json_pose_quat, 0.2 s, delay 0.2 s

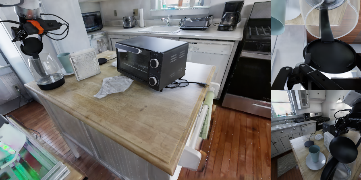R 354 275 261, 2 63 -78, -100 2 -1, 80. Camera 30 -583 391, 69 47 -55, 52 -85 -8
{"arm": {"position": [0.354, 0.275, 0.261], "rotation": [0.243, -0.663, 0.670, 0.230], "gripper": 0.080}}

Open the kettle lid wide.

{"arm": {"position": [0.346, 0.287, 0.272], "rotation": [0.239, -0.666, 0.663, 0.244], "gripper": 0.081}}
